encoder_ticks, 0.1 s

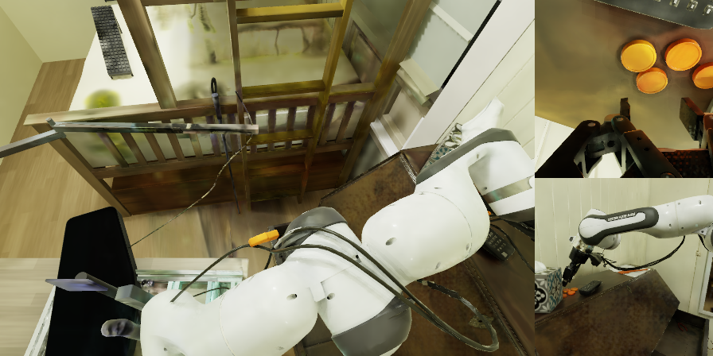R joints 23 45 2 -58 11 128 -29, 775 385 301, 28 33 -90, -75 66 1, 50. Camera 154 9 950, 0 56 -83, 100 0 0
2309,2560,2069,1384,2175,3502,1723,50

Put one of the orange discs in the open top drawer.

2307,2563,2069,1359,2178,3534,1716,51
